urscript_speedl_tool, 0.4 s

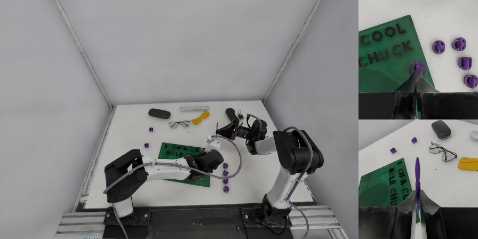R 195 686 494, -92 1 40, 39 31 87, 6. L 127 740 347, 37 63 68, 88 -1 -47, 1. Camera 825, -2 76 65, 100 3 0

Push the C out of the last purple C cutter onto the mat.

speedl(in_tool([0.005, 0.011, -0.018, -0.03, 0.03, 0.00]), a=5) # right
rq_move(255) # right
speedl(in_tool([0.001, 0.106, 0.019, -0.13, 0.05, 0.05]), a=5) # left
rq_move(255) # left
